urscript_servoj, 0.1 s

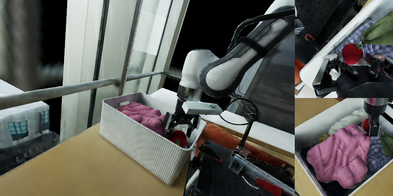R joints -3 17 1 -138 -2 149 44, 464 -19 93, -11 0 -99, 71 71 -7, 88. Camera 400 523 405, 39 -86 -33, -84 -48 25
servoj([-0.0573, 0.3002, 0.0107, -2.4148, -0.0295, 2.6020, 0.7676])
rq_move(1)

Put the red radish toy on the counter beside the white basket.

servoj([-0.0540, 0.3347, 0.0109, -2.4061, -0.0248, 2.6293, 0.7796])
rq_move(0)
